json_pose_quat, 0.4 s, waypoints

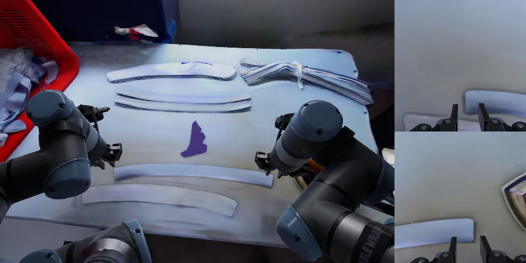R 302 -182 70, 1 0 -100, -20 -98 0, 30. L 293 301 70, 0 0 -100, 31 -95 0, 27. Camera 68 -1 766, 45 6 -89, 8 -100 -3
{"right": {"position": [0.302, -0.182, 0.070], "rotation": [0.000, -0.995, 0.103, -0.003], "gripper": 0.030}, "left": {"position": [0.293, 0.301, 0.070], "rotation": [0.002, 0.987, 0.158, -0.001], "gripper": 0.027}}

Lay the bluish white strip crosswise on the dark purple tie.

{"right": {"position": [0.299, -0.186, 0.021], "rotation": [0.000, -0.994, 0.107, -0.003]}, "left": {"position": [0.286, 0.296, 0.022], "rotation": [0.002, 0.984, 0.177, 0.000], "gripper": 0.026}}
